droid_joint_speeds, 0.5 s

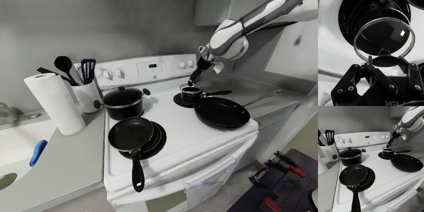R joints -28 15 31 -112 9 149 -34, 700 55 139, 38 22 -90, -46 89 2, 63. Camera 185 567 407, 75 -38 -55, -48 -88 -4

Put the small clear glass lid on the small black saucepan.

[-0.01, 0.00, 0.00, 0.00, 0.03, 0.00, -0.04, 0.75]
